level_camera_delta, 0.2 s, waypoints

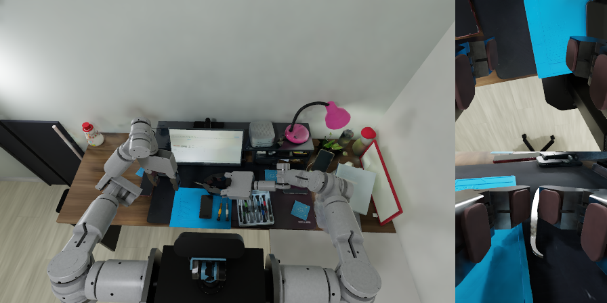R -122 1303 667, -94 30 18, 20 5 98, 16. L -287 1115 568, 0 100 0, 97 0 -26, 94. Camera 1334, 1 82 57, 100 -1 0

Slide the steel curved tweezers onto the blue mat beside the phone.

R492500498500500500499 L487495503500502500499
